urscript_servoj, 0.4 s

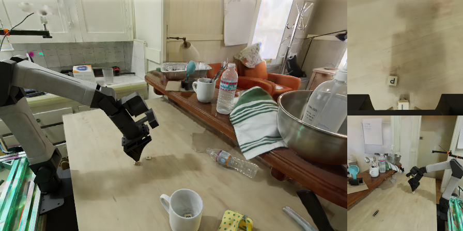R joints -16 81 57 -38 1 1, 289 -86 41, 44 -14 -89, -30 -95 0, 35. Camera 125 -590 488, 48 74 -47, 85 -53 3
servoj([-0.2858, 1.4209, 0.9983, -0.6696, 0.0128, 0.0194])
rq_move(134)

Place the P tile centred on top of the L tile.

servoj([-0.2329, 1.5058, 1.1958, -0.7839, 0.0627, 0.1419])
rq_move(136)
